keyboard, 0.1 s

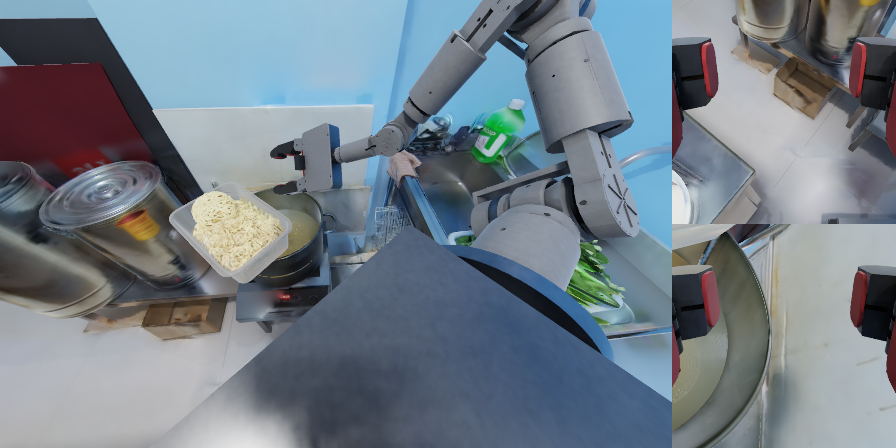R -208 475 649, -73 51 45, -6 -70 71, 106. L -537 268 -200, -51 62 59, 75 0 66, 106. Base. Head -42 50. Camera 876, 0 76 65, 100 0 0

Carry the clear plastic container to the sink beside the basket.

R> a15 f2 s4 k4 e4 j4 x1
